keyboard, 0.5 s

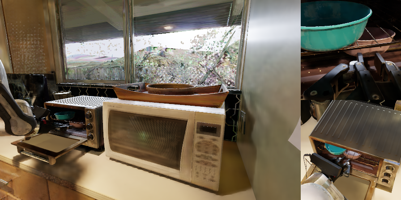R -504 328 852, 53 31 79, 83 1 -56, 25. Camera 439, 0 19 98, 100 0 0

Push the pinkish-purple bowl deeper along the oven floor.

> d6 w12 x1
